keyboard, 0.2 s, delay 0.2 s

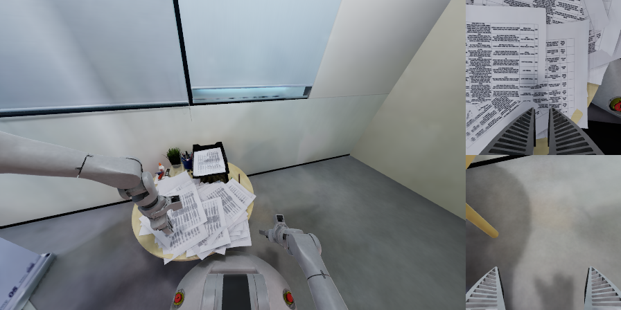R 250 845 380, 0 87 49, 100 1 -1, 119. L -285 663 304, 4 100 5, 47 3 -88, 19. Base. Camera 756, 1 58 82, 100 -2 0

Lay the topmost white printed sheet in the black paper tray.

L> d6 f8 w4
